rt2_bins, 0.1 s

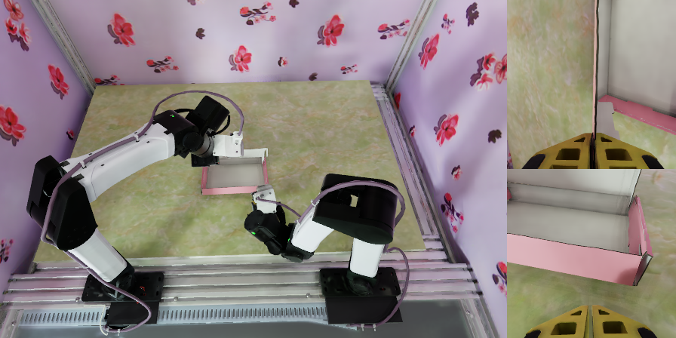R 233 -53 32, 87 23 -43, 26 -97 2, 0. L 325 77 166, 48 -10 -87, -88 -3 -48, 1. Camera -181 -34 848, 54 0 -84, -2 -100 -1

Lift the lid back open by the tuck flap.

0 128 128 128 128 128 128 255 133 128 129 129 134 128 255
